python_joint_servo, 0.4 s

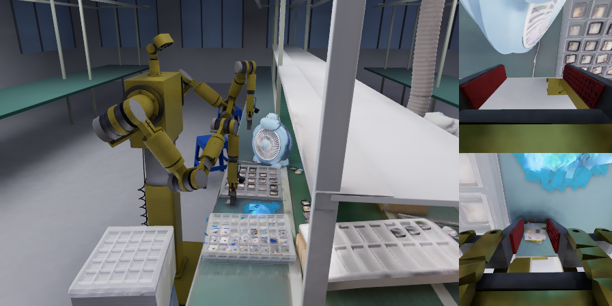R joints -61 103 -156 96 24 -117 -104, 362 -107 22, 0 -1 -100, -1 -100 1, 36. L joints -138 -71 116 -116 -59 143 -57, 406 426 218, -2 0 -100, -1 -100 0, 83. Camera 492 -1495 761, -10 93 -34, 99 11 0
right.servo_j([-1.070, 1.791, -2.718, 1.670, 0.414, -2.048, -1.809])
right.gripper.move(0.036)
left.servo_j([-2.404, -1.247, 2.023, -2.017, -1.029, 2.490, -0.995])
left.gripper.move(0.083)

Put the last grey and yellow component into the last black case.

right.servo_j([-1.039, 1.827, -2.678, 1.668, 0.420, -2.092, -1.818])
right.gripper.move(0.032)
